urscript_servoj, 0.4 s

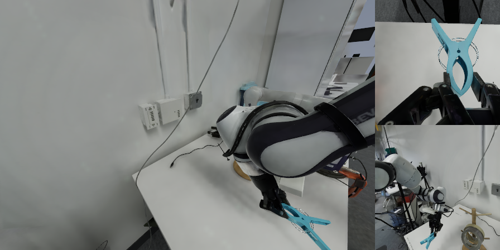R joints 0 45 13 -95 -16 103 15, 511 70 132, -53 -23 -82, -16 97 -17, 33. Camera 523 410 536, 70 -55 -45, -63 -77 -5
servoj([-0.0011, 0.7937, 0.2291, -1.6517, -0.2822, 1.8061, 0.2629])
rq_move(160)

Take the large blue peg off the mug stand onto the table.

servoj([-0.0042, 1.0908, 0.2373, -1.3906, -0.2670, 1.7421, 0.0621])
rq_move(255)
